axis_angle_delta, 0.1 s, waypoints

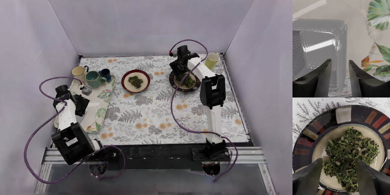R 524 -181 73, 47 13 -87, 48 -87 14, 52. L 230 428 98, 43 -1 -90, -36 -92 -16, 26. Camera -183 28 944, 51 2 -86, 0 -100 -2

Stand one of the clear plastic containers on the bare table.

right position: 0.0 0.0 0.0; rotation: 0.35 -0.57 0.74 0.3; gripper: 5.1
left position: 0.2 -0.1 0.1; rotation: -0.40 -0.41 -0.82 1.1; gripper: 0.4
